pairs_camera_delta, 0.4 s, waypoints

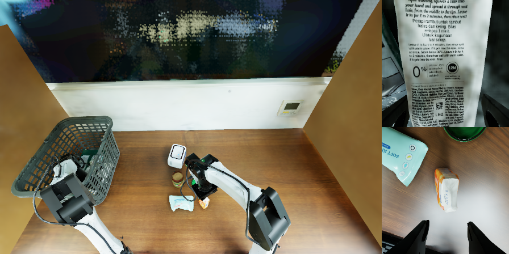R 68 312 764, 6 71 70, 86 -40 33, 35. L -508 313 879, 8 62 78, 98 11 -19, 75. Camera 894, -2 -69 -73

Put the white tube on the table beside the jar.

R: position x=-6 y=-11 z=-7 rotation rx=+1.8 ry=-1.8 rz=+1.6 grip=+2 | L: position x=+0 y=-6 z=+0 rotation rx=+1.6 ry=+0.1 rz=-0.1 grip=+1
